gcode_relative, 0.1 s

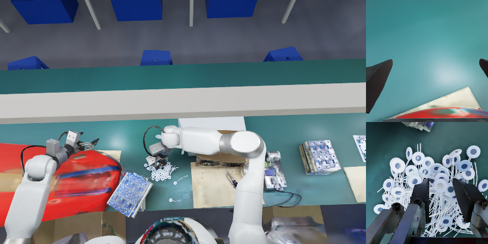R 397 125 39, -21 36 -91, 87 49 0, 30. L 528 447 195, 73 -32 -60, -39 -92 1, 98. Camera 76 -39 1175, 47 0 -88, -3 -100 -2

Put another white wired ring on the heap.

T1 G91 G1 X-4.0 Y-6.5 Z9.8 A0.0 B0.0 C0.0 S30.2
